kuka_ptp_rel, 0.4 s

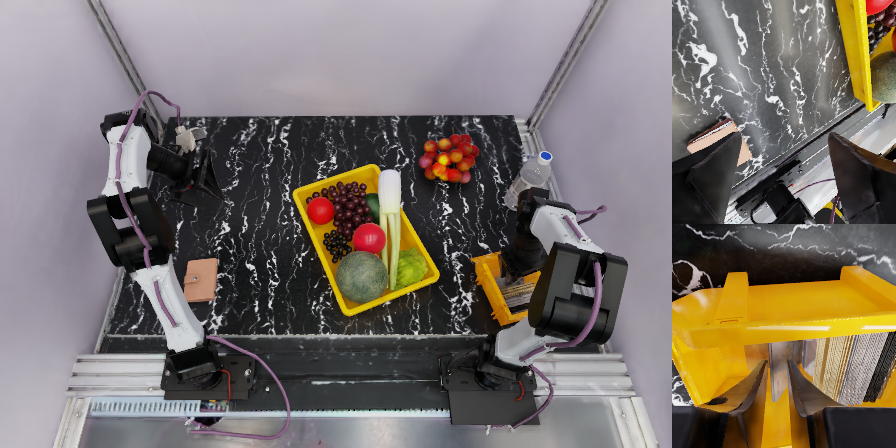R joints -16 89 53 -55 17 58, 211 -387 49, -9 -27 -96, -96 -25 16, 14. L joints 16 121 113 -87 36 23, 367 323 160, 10 -58 -81, -11 -81 57, 71. Camera -172 14 963, 50 1 -86, 0 -100 -1

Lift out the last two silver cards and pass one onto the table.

R: PTP_REL {A1 3.07, A2 9.94, A3 8.21, A4 -8.92, A5 4.34, A6 4.32}
R: GRIP(13.5)
L: GRIP(71.9)
